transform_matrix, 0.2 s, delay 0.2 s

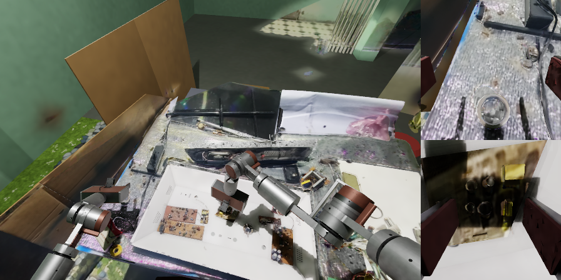R 479 -87 40, 0 0 -100, 52 86 0, 49. L 557 412 114, 74 0 -68, -1 -100 -1, 84. Base. Camera 62 -2 922, 70 -1 -72, -1 -100 0
right matrix: -0.856 0.517 0.005 0.479 0.517 0.856 0.001 -0.087 -0.004 0.003 -1.000 0.040; gripper: 0.049
left matrix: 0.676 -0.008 0.737 0.557 -0.015 -1.000 0.003 0.412 0.737 -0.013 -0.676 0.114; gripper: 0.084
base: 0.000 0.000 0.000

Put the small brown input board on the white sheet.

right matrix: -0.855 0.518 0.002 0.476 0.518 0.855 0.000 -0.088 -0.002 0.001 -1.000 0.059; gripper: 0.060
left matrix: 0.675 -0.008 0.738 0.557 -0.014 -1.000 0.002 0.412 0.738 -0.012 -0.675 0.114
